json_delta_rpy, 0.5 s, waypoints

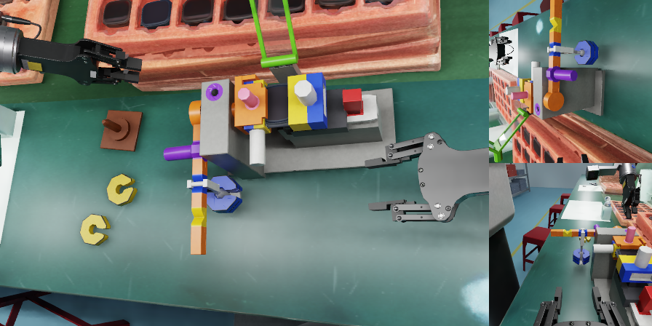R 247 -155 160, -10 97 -21, 99 10 0, 39. L 397 176 171, 2 -80 -60, -9 60 -80, 24. Camera 149 -197 696, 21 34 -92, 8 -94 -34

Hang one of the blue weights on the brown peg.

{"right": {"position": {"x": 0.1, "y": -0.2, "z": 0.0}, "rotation": {"roll": 0.0, "pitch": 0.1, "yaw": 0.0}, "grip": 0.56}, "left": {"position": {"x": -100.4, "y": 7.5, "z": -7.9}, "rotation": {"roll": -10.4, "pitch": 41.6, "yaw": 22.3}, "grip": 0.35}}
